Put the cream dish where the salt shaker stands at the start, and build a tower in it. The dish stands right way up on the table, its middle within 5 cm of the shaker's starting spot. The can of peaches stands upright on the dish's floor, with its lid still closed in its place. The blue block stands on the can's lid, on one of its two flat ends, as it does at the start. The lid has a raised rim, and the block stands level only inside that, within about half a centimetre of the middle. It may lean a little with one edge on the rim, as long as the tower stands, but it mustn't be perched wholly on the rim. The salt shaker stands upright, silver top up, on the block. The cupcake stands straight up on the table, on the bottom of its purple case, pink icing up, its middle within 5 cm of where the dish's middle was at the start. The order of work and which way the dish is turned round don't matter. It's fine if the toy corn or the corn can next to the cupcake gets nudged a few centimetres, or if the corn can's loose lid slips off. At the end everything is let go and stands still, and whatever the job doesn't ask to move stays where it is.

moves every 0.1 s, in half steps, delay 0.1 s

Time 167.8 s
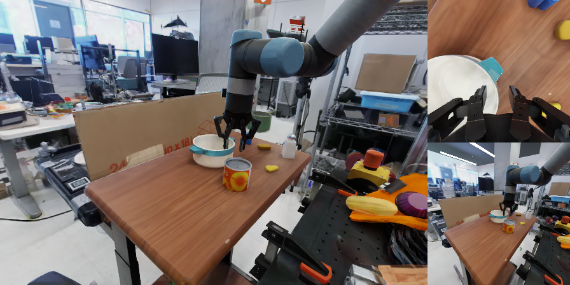C522 R514561395499600500600501503028

R499500497500500500479
R498500499500500500494
R501476498501500498494
R501458498501500498494
R510446502
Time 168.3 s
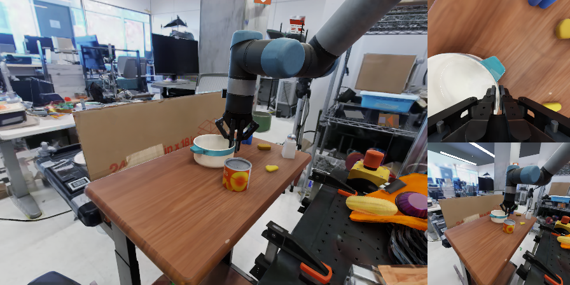C522 R514561395499600500600501503006

R516440507
R516450509
R512460512
R507472509
R504480511
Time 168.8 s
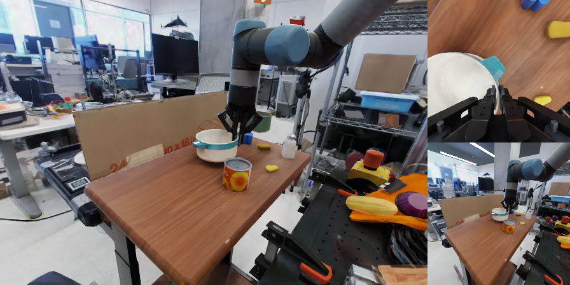C522 R516555394500600499600500504005

R502484510
R500486509
R500486509
R499490506
R500494504
